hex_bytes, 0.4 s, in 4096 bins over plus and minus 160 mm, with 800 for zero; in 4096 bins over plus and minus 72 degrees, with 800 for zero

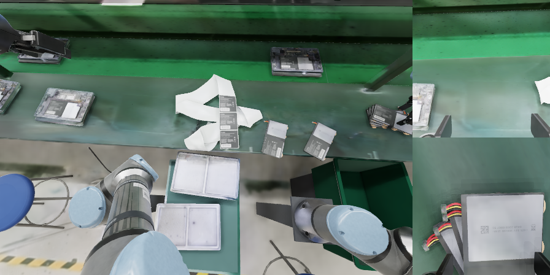R 853 722 348, -4 100 -6, -49 -7 -87, 88. L -403 322 348, 3 88 48, 100 1 -9, 87. Camera 753, -3 94 34, 100 4 0

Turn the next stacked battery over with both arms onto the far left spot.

7F983882780080080000E80080080080080080000A
